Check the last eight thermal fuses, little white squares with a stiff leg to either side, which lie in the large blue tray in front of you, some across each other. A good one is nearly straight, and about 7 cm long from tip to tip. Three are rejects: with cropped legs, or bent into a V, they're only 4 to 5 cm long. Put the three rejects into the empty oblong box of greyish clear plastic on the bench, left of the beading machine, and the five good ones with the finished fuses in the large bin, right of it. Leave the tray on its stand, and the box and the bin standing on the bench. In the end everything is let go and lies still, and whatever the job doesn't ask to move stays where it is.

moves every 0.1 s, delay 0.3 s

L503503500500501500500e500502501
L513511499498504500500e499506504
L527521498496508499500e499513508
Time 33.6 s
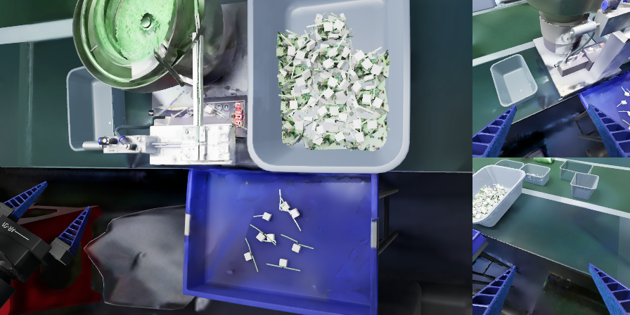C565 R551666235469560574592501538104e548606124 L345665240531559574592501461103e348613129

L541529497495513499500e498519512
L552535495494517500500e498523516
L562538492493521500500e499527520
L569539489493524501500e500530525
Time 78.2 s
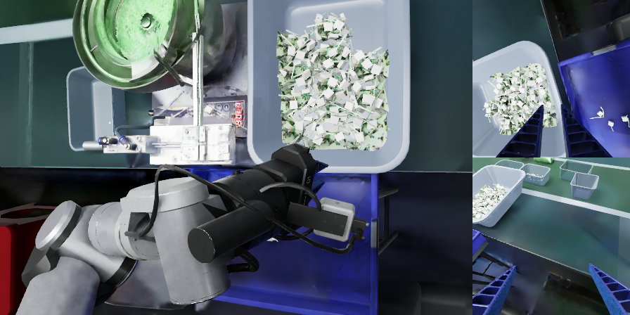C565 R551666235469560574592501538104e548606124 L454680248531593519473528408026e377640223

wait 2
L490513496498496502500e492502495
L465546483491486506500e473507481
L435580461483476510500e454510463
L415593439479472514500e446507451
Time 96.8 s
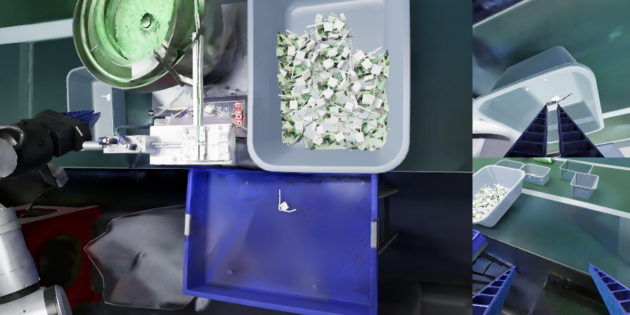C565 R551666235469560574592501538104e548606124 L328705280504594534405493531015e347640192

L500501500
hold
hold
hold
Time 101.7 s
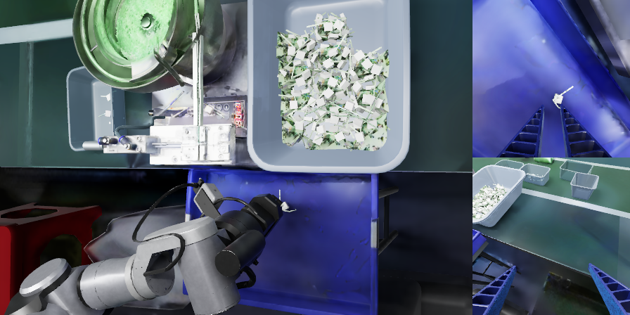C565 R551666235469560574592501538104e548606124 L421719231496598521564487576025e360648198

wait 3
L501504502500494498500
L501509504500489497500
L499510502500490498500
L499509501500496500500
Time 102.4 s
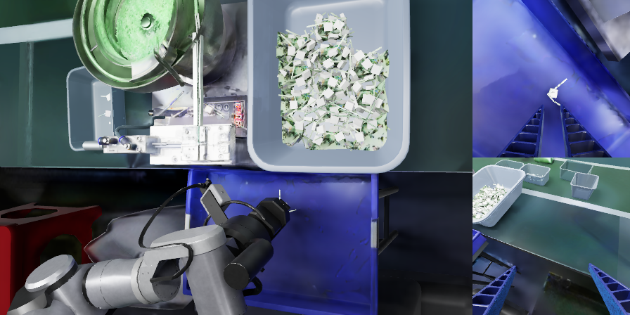C565 R551666235469560574592501538104e548606124 L423719231496597523566485573025e361648199

L499509501
L499509501
L499506501e499497505
L500505500e499497505
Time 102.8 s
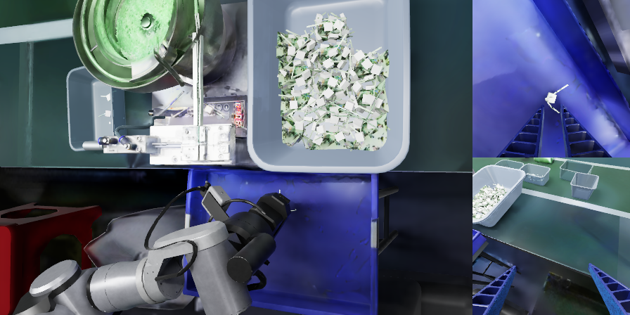C565 R551666235469560574592501538104e548606124 L423722232496597523558483580025e362650197

L499506502
L499505500500499500475
L499502500500499500475
L500501499499500500487
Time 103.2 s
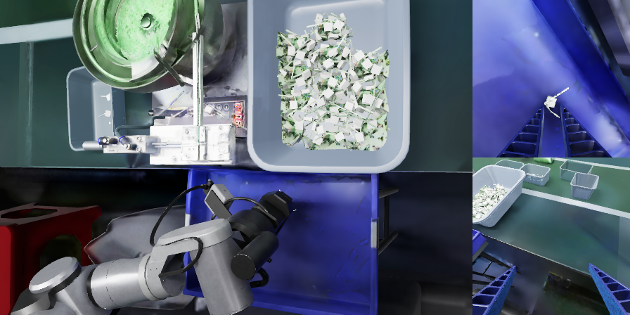C565 R551666235469560574592501538104e548606124 L424724233496597523559483579025e362649199

L500501499499500500487
L500501499500500500487
L500496499
L500490499
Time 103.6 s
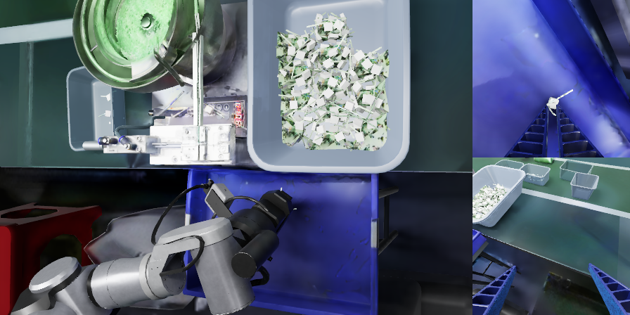C565 R551666235469560574592501538104e548606124 L423725233496597523558483580014e362649199

L500487500499500499491
L500485501500500500492
L500491501501500500492
L501497500
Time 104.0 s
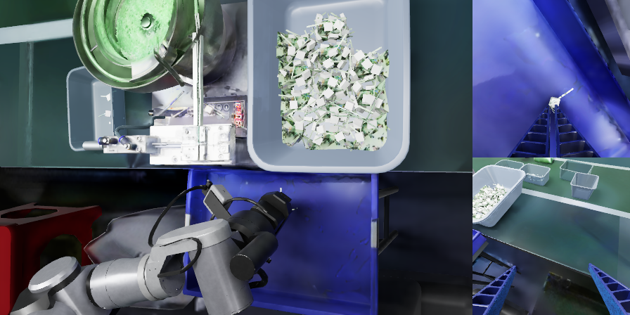C565 R551666235469560574592501538104e548606124 L423723232496597523558484580009e362649199

Le499497504
Le499498505
hold
hold
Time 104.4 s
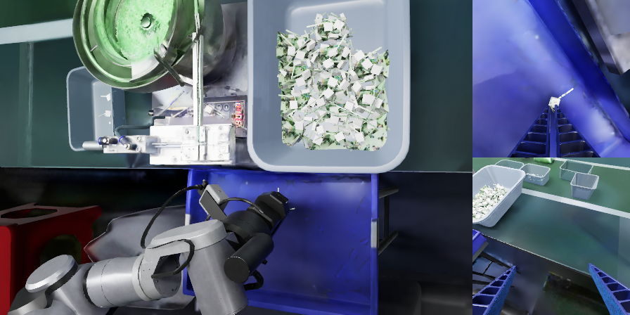C565 R551666235469560574592501538104e548606124 L423720233496597523558483579009e361648199

hold
L498500500499499500492e499499501
L492500501498496500492e495498498
L482499504497492499492e490497493
L473499503495489498492e484495488
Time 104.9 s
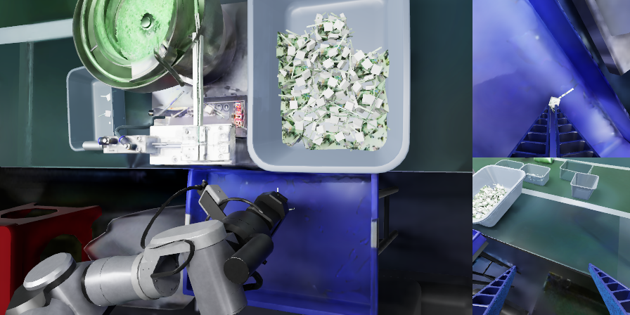C565 R551666235469560574592501538104e548606124 L423720232496597523558483580009e361648200

L466497504494487498492e480493485
L460495505494485498492e478490482
L454492506495483498492e475487480
L449488507496482498492e474484478
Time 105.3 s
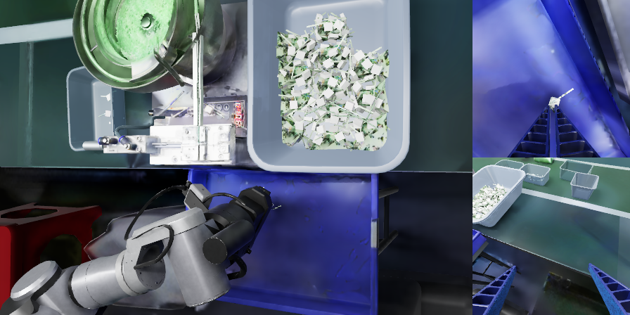C565 R551666235469560574592501538104e548606124 L415719233496599516548487587009e356646196

L447484507497482498492e473481477
L446480507499483498492e474478477
L446476507500485499492e475475478
L449473507501487499492e477473480
